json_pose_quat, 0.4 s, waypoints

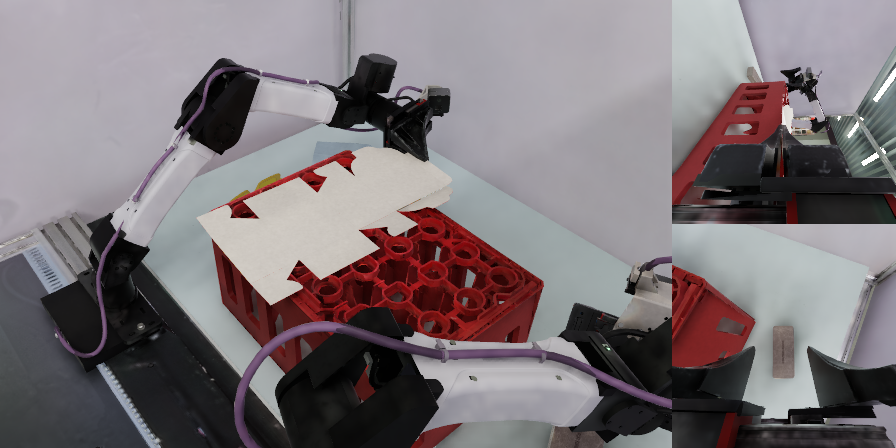R 373 -363 185, 77 34 -54, 39 -92 -1, 86. L 506 84 221, 5 -100 -4, -12 -4 99, 1. Camera -179 -491 817, 49 58 -65, 77 -64 1
{"right": {"position": [0.373, -0.363, 0.185], "rotation": [0.101, -0.861, -0.174, -0.468], "gripper": 0.086}, "left": {"position": [0.506, 0.084, 0.221], "rotation": [0.691, 0.720, -0.028, 0.059], "gripper": 0.001}}

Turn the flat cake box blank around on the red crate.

{"right": {"position": [0.373, -0.363, 0.225], "rotation": [0.101, -0.861, -0.177, -0.466], "gripper": 0.087}, "left": {"position": [0.497, 0.105, 0.231], "rotation": [0.680, 0.718, -0.035, 0.143], "gripper": 0.000}}
